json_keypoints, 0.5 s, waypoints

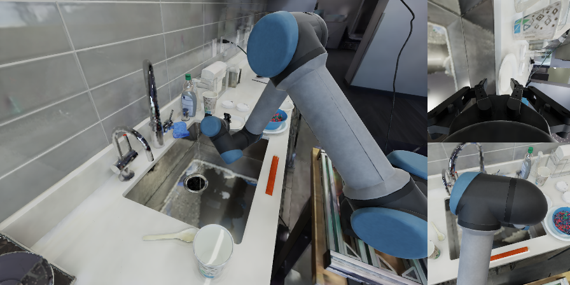R 557 -301 180, 3 -85 -53, 2 -53 85, 57. Camera 317 475 698, 30 -74 -60, -91 -40 4
{"arm": {"points": [553.3, -199.3, 244.0, 556.5, -280.5, 147.7, 557.6, -321.4, 213.1]}}

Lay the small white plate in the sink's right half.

{"arm": {"points": [552.5, -199.1, 243.9, 556.2, -295.4, 171.7, 556.5, -306.0, 188.7]}}
